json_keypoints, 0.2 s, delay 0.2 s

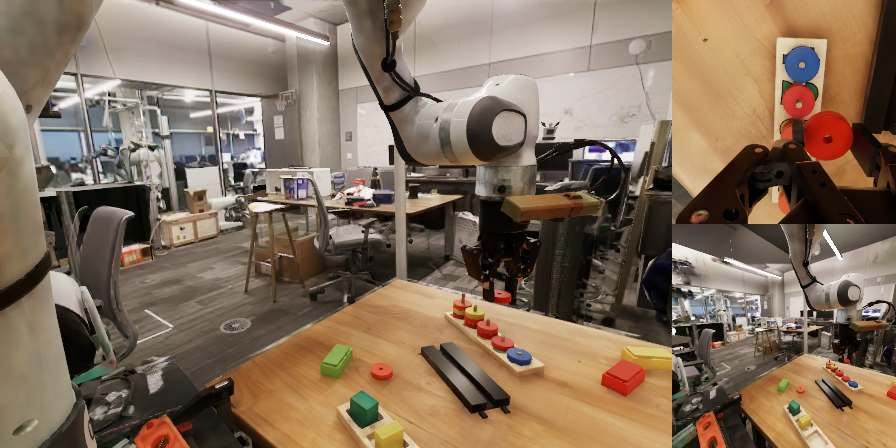R 629 -53 118, 0 -4 -100, -90 43 -2, 36. Camera 64 -304 365, 62 76 -21, 77 -64 -3
{"arm": {"points": [628.6, -48.1, 237.8, 653.9, -64.4, 118.4, 603.7, -40.7, 117.4]}}

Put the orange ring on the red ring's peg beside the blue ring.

{"arm": {"points": [644.8, -46.8, 232.9, 653.9, -51.4, 112.9, 635.5, -42.7, 112.9]}}
